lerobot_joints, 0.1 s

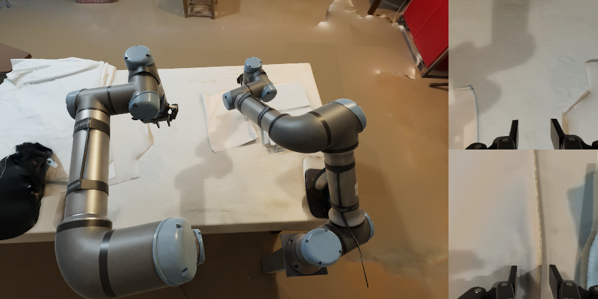R joints -67 -131 -78 -61 90 14, 716 -133 38, 0 0 -100, 16 -99 0, 37. L joints -82 -82 -99 -89 90 181, 448 231 322, -1 -1 -100, -12 99 -1, 36. Camera -87 34 1096, 47 -3 -88, -5 -100 1
{"right_j1.pos": -66.7, "right_j2.pos": -131.2, "right_j3.pos": -77.8, "right_j4.pos": -61.1, "right_j5.pos": 90.0, "right_j6.pos": 14.0, "right_grip.pos": 42, "left_j1.pos": -81.7, "left_j2.pos": -82.3, "left_j3.pos": -98.5, "left_j4.pos": -89.5, "left_j5.pos": 89.7, "left_j6.pos": 181.3, "left_grip.pos": 41}

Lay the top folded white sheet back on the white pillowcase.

{"right_j1.pos": -66.8, "right_j2.pos": -131.5, "right_j3.pos": -77.7, "right_j4.pos": -60.9, "right_j5.pos": 90.0, "right_j6.pos": 13.0, "right_grip.pos": 41, "left_j1.pos": -81.7, "left_j2.pos": -82.3, "left_j3.pos": -98.5, "left_j4.pos": -89.5, "left_j5.pos": 89.7, "left_j6.pos": 181.3, "left_grip.pos": 41}
